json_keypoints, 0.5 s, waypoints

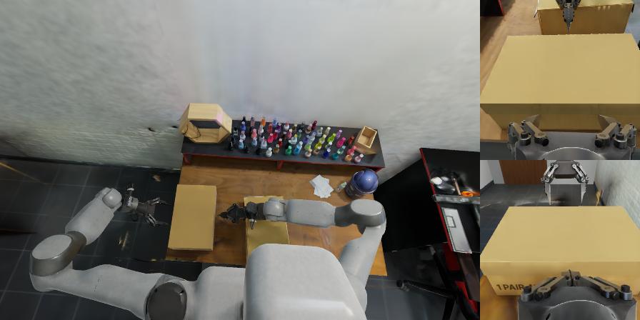R 333 154 112, -2 82 -58, 100 4 2, 0. L 325 403 110, 3 -70 -71, -100 -4 -1, 89. Camera 66 54 1296, 44 1 -90, 6 -100 2
{"right": {"points": [335.5, 56.2, 181.3, 322.9, 153.8, 111.9, 342.9, 154.6, 112.3]}, "left": {"points": [321.6, 487.2, 195.1, 270.6, 400.9, 109.5, 379.9, 404.8, 110.3]}}

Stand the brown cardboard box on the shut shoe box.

{"right": {"points": [330.5, -39.5, 227.4, 316.2, 58.3, 158.6, 336.1, 59.4, 158.9]}, "left": {"points": [308.5, 410.4, 240.7, 258.9, 323.1, 155.2, 368.1, 328.5, 156.3]}}
